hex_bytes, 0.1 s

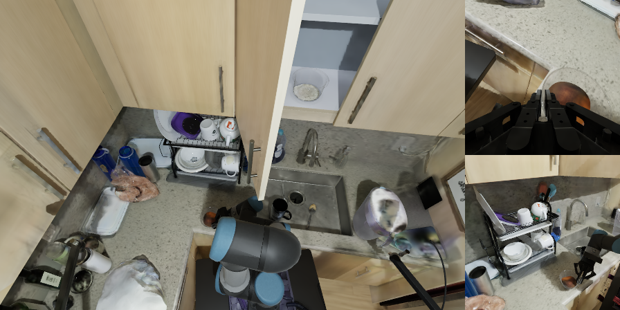R -89 1219 454, -69 72 -9, -35 -23 91, 5. Camera 1300, 0 80 60, 100 0 0

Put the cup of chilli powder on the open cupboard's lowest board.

800800800800800800FFB
